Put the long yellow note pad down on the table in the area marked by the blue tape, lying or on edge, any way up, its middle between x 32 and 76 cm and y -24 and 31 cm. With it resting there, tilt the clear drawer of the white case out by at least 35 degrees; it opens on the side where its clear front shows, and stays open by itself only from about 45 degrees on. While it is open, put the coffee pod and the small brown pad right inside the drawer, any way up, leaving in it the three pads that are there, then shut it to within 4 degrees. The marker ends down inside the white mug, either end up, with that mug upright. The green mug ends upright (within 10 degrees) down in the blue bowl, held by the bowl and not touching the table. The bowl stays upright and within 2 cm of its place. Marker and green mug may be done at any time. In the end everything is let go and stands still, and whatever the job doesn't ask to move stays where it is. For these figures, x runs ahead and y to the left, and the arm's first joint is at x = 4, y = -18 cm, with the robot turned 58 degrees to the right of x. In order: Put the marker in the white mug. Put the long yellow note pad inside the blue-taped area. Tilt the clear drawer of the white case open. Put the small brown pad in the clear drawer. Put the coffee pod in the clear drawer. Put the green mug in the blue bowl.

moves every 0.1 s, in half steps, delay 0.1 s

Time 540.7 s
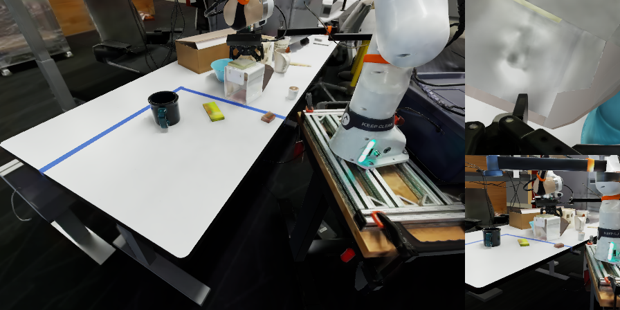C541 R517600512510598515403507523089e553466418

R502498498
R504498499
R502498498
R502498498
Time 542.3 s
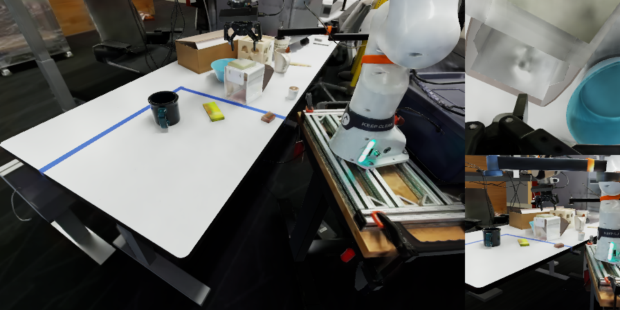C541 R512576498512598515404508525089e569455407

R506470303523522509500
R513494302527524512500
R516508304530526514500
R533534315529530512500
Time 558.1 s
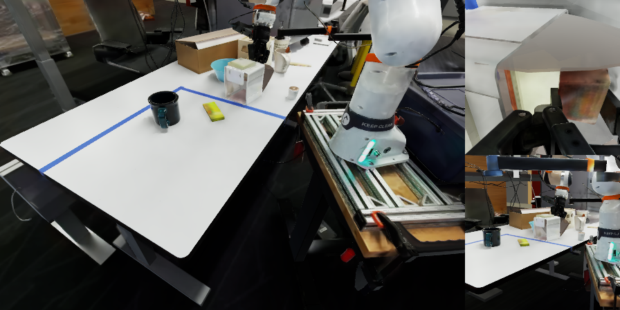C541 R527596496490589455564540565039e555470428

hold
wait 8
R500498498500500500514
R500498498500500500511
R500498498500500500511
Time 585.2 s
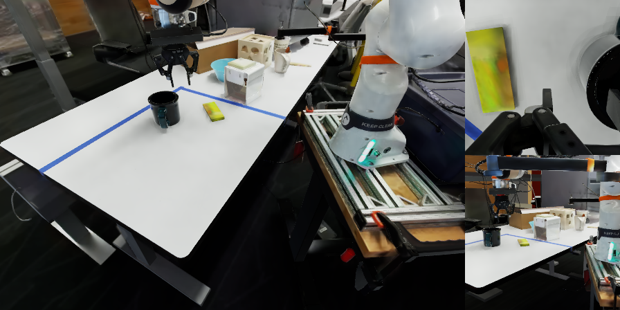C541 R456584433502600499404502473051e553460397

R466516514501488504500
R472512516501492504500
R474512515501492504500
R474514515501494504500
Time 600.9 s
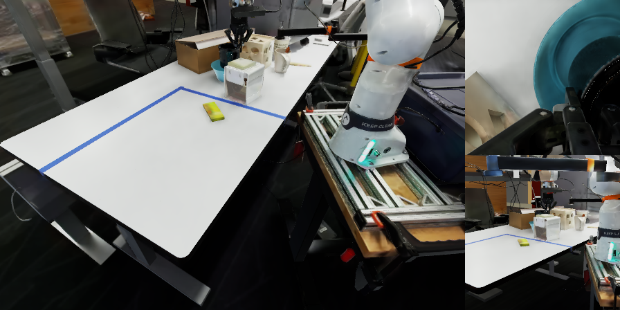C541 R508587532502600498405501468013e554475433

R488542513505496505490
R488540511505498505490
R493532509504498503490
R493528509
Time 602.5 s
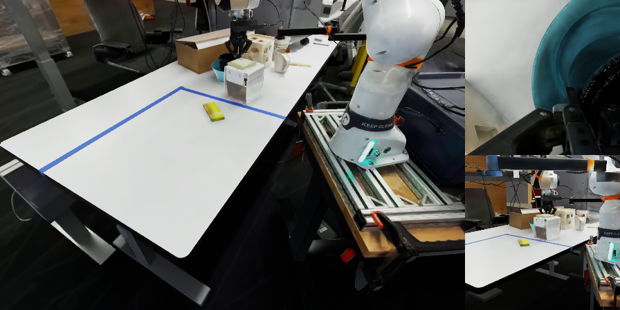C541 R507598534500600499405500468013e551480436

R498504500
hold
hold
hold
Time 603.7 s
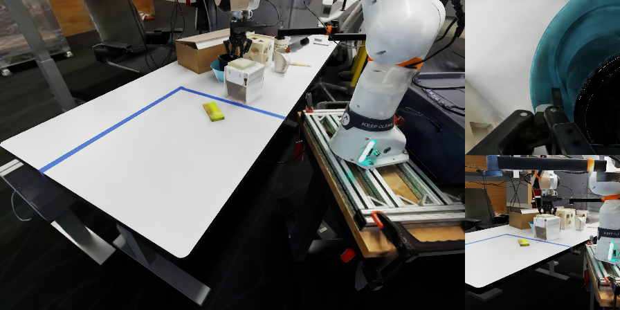C541 R506599534499600500406499467037e551480436

R504502497
R504502497
R504502499
R502500498
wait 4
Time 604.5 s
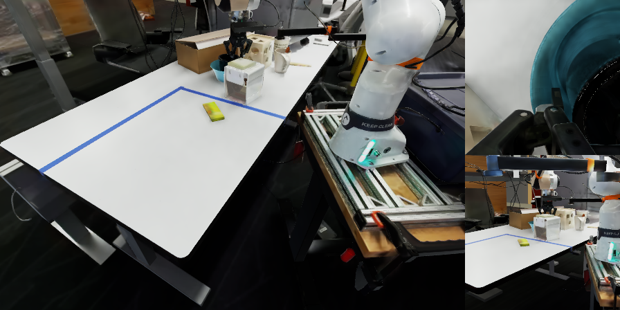C541 R507599533500600499406499467037e551480436

hold
hold
R501498504
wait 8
R498480500500500500540
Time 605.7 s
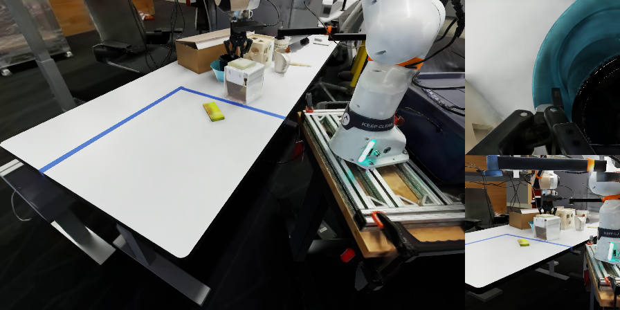C541 R507598534500600500406500467037e551480436

R498458500500500500540
R503428478500500500540
R508404455500500502540
R514410427500500502530
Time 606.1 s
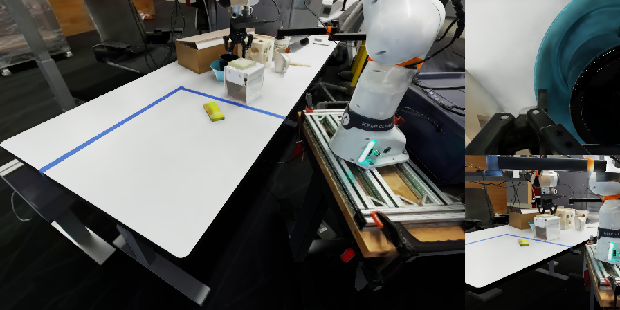C541 R507592534501600500406501467069e553477434

R521426402500500502521
R527446387500500502511
R525470404
R525474404
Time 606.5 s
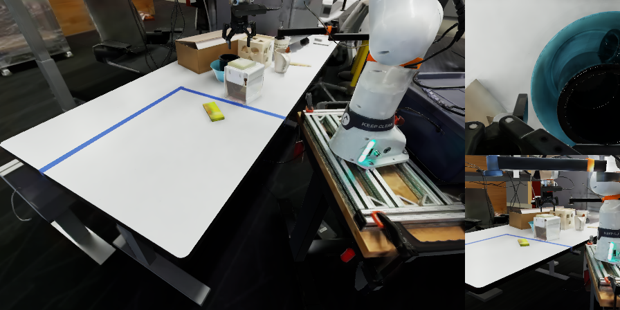C541 R509582523502600499406501467089e558468426

R525474406
R526470401
R519476420503498506500
R517472416503498506500
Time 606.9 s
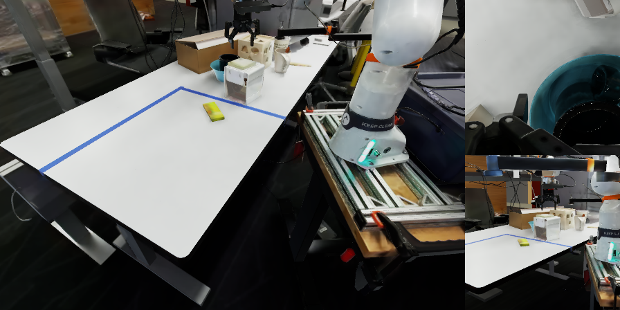C541 R512578512503600498406502467089e563461419

R520470412503500506500
R520470408505500505500
R515476419505500507500
R514478425505498507500
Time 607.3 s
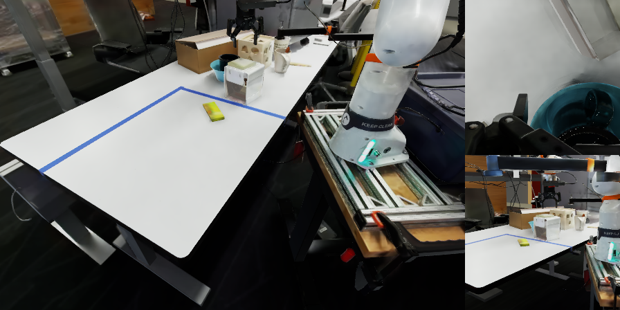C541 R514574503503600498406502467089e569456414

R513482433503498508500
R512484441503498506500
R509486449503498506500
R506490454505498507500
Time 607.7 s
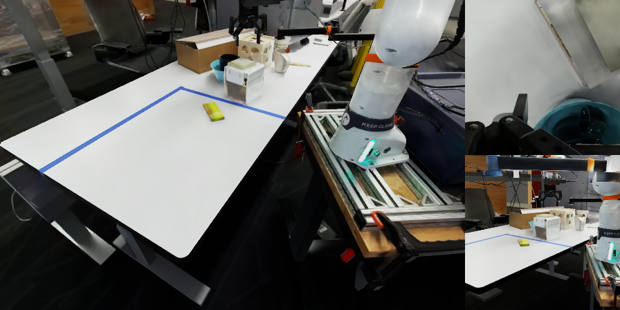C541 R516571495503600498406502467089e577453408

R504492458503498506500
R501494462503498506500
R499494466503500506500
R499494466503500506500
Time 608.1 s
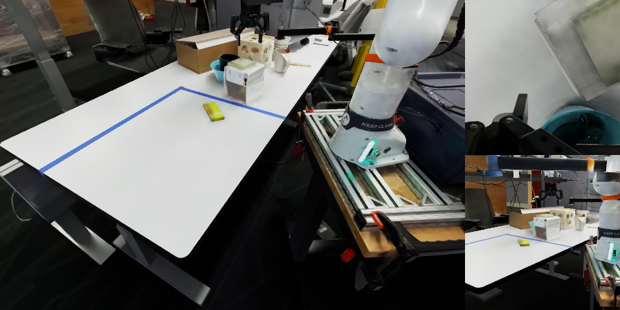C541 R517569491503600498406502467089e580451406

R499496466503498506500
R498498471503498506500
R497498477503498506500
R494500481503498504500
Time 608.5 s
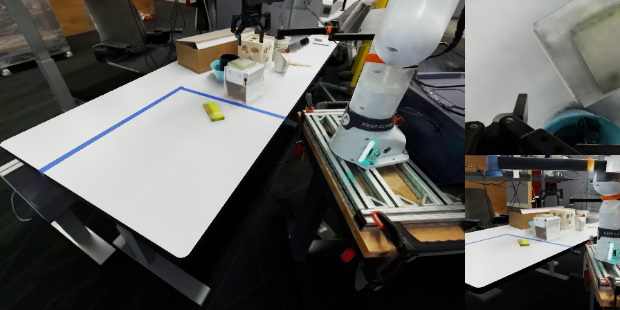C541 R518568489502600498405502467089e582451405

R494502483503498504500
R494502485503498504500
R492504485503498506500
R494502487503498504500
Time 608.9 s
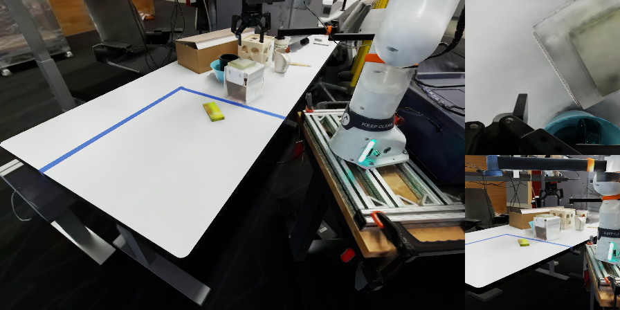C541 R518568488502600499406501467089e583450404

R495500489
R499500496
hold
hold
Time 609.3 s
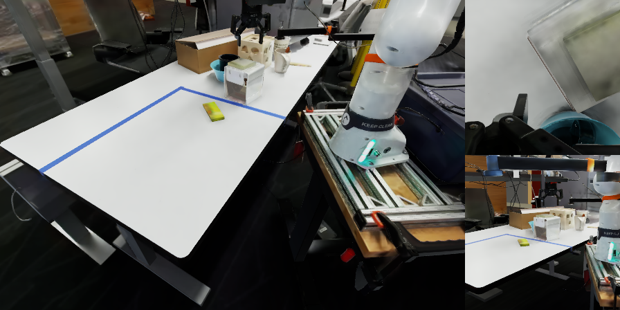C541 R517568487500600500406500466089e584450403

hold
hold
hold
hold
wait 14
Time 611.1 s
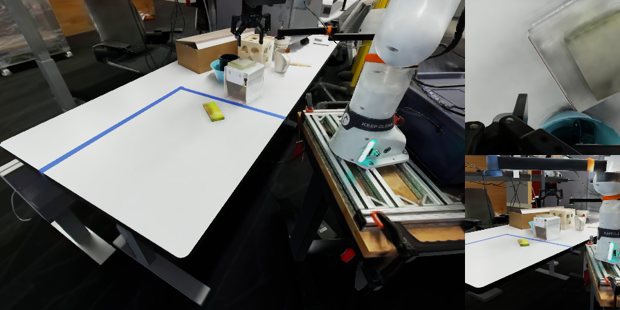C541 R517569487500600500406500467089e584450403

hold
hold
hold
hold
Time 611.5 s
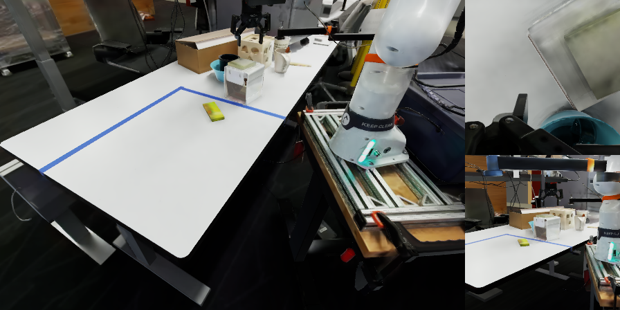C541 R517569487500600500406500467089e584450403

done
